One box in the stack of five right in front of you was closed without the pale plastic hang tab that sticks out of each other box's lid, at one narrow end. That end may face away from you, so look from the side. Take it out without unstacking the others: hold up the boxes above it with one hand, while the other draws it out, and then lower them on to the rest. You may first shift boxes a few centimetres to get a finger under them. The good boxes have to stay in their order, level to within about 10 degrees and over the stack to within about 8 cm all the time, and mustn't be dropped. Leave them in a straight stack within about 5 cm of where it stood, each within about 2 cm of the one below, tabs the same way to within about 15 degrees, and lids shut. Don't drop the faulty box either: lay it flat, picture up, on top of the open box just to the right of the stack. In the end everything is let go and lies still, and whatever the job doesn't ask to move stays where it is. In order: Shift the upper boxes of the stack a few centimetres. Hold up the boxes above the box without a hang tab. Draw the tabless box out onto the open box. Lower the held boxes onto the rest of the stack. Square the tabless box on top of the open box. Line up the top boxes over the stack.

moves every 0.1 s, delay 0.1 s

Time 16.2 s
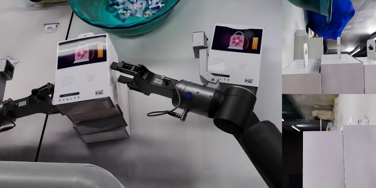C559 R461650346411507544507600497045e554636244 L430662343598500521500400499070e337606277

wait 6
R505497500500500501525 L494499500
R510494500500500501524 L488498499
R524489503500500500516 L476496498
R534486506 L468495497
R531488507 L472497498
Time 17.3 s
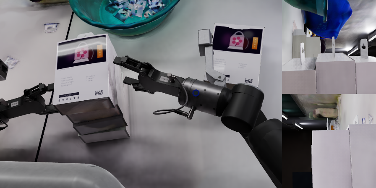C559 R466646345410506543505600496069e556635244 L425660342598499521499400499070e336604276

R523492505 L480499499
R513496503 L490500499
R507499503 L495501500
R504500502 L498501499
R504500502 L498501499
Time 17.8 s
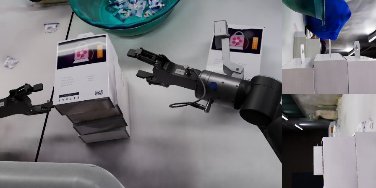C559 R472643346410506543505600497069e560631244 L418659342598499521500400499070e334601275

R504500502
R504500502
R503500502
hold
hold
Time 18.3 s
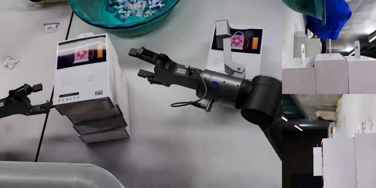C559 R473643347410507543506600497069e560631244 L418659342598500521500400499070e334601274

hold
hold
hold
hold
hold
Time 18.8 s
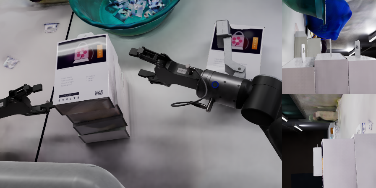C559 R473643347410507544506600497069e560631244 L418659342598500521500400499070e334601274

hold
hold
hold
hold
hold
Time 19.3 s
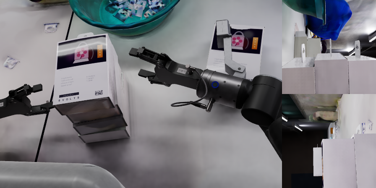C559 R473643347410507544506600497069e560631244 L418659342598500521500400499070e334601274

hold
hold
